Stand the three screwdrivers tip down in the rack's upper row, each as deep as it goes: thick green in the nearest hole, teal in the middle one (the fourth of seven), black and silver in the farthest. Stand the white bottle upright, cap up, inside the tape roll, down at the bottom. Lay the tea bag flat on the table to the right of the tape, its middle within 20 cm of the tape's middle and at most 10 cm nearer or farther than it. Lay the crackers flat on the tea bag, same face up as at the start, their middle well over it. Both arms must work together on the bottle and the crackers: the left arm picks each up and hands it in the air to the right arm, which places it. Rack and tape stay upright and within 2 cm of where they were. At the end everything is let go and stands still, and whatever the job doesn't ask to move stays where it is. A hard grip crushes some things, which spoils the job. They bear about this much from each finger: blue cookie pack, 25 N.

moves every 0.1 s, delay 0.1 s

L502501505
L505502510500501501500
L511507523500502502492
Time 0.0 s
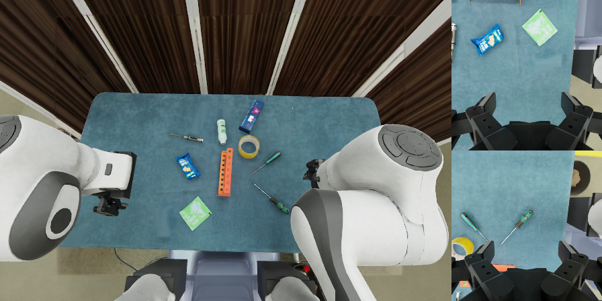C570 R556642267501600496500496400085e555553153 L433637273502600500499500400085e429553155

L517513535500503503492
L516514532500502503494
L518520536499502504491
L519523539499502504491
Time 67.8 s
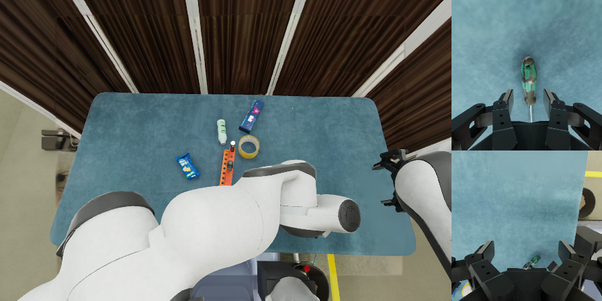C570 R604640273500600500500500400085e558548166 L553700267484597516430500429041e469570235

L495495505502496503500
L495495504502496503500
L496495503502497502500
L498497501
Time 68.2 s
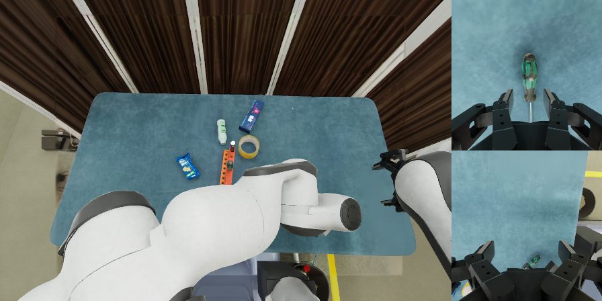C570 R604640273500600500500500400085e558548166 L552699268482597517431499427041e469571235

L498498500
L499498499
L499498499
hold
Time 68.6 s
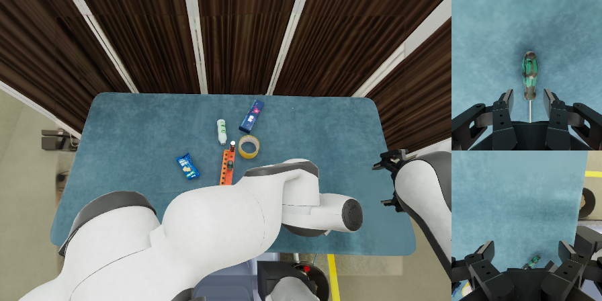C570 R604640273500600500500500400085e558548166 L552699268481597517433500426041e469570235

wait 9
L498501499
L498501499
L497503500
L496506500500499500500
L495512501
L493518503500498500500
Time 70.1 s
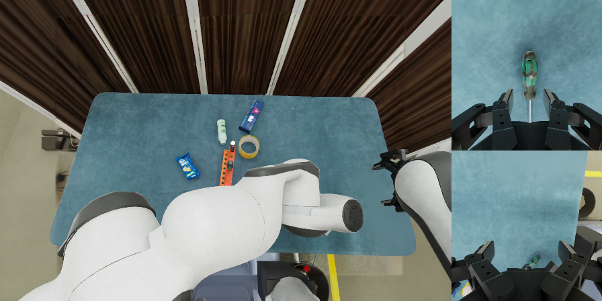C570 R604640273500600500500500400085e558548166 L552699268480596518432500426041e469570235

L495517504
L497520505
L500521504
L501522504
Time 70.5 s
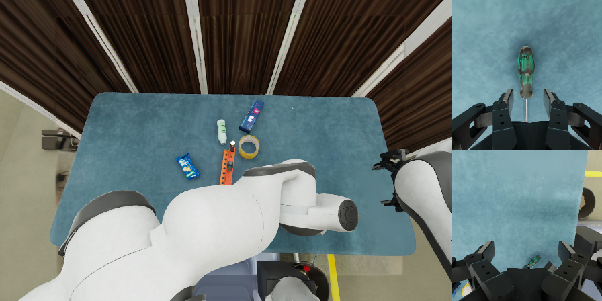C570 R604640273500600500500500400085e558548166 L549701269478596518433499425041e469571235

L503521503499499497500
L504521503499499497500
L505520503499499497500
L505519503500500496500
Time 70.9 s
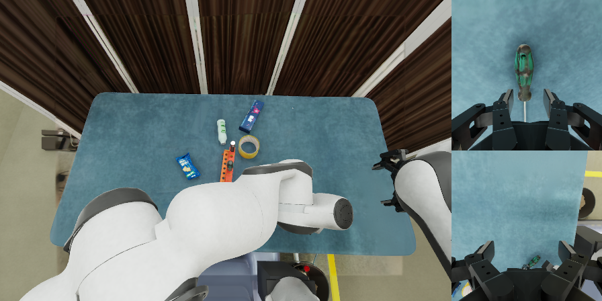C570 R604640273500600500500500400085e558548166 L548704269477596517434498425041e470572236

L506518503500500496500
L506516503500500496500
L506514502500499497500
L506512501500499497500
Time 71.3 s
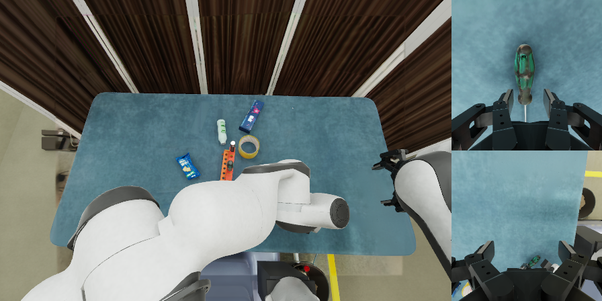C570 R604640273500600500500500400085e558548166 L547707270478596517434498425041e470573237

L507511501500500497500
L507510502500500497500
L507510502500500497500
L505509502
